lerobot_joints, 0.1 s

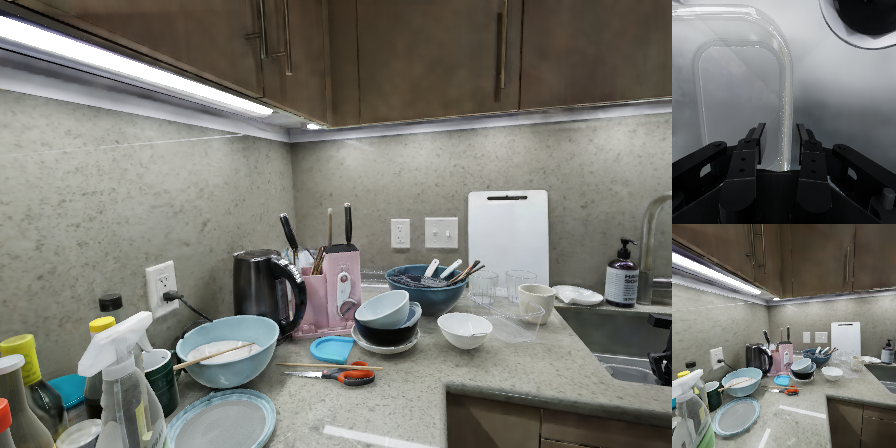R joints -258 -46 99 -140 -84 -25, 284 -569 -94, 10 8 -99, -80 -59 -12, 27. Camera 181 471 441, 80 -58 -15, -59 -81 -4
{"j1.pos": -258.1, "j2.pos": -45.7, "j3.pos": 99.4, "j4.pos": -140.5, "j5.pos": -83.7, "j6.pos": -25.0, "grip.pos": 32}

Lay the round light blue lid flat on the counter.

{"j1.pos": -258.3, "j2.pos": -47.1, "j3.pos": 99.4, "j4.pos": -139.2, "j5.pos": -83.6, "j6.pos": -25.1, "grip.pos": 32}
